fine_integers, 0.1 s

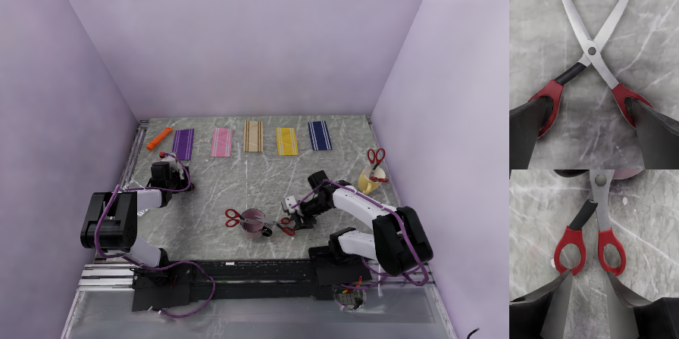R 122 -165 36, -11 74 -67, 99 13 -1, 35. L 357 276 19, 75 -2 -66, -2 -100 1, 88. Camera -203 -2 923, 55 -4 -84, -11 -99 -2
12182,-16484,3601,-15950,-18069,-6966,3536,35707,27599,1893,28469,-188,12968,8800

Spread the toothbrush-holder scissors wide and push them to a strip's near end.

12076,-15613,3783,-15578,-17970,-7039,3752,35705,27598,1892,28473,-189,12969,8813
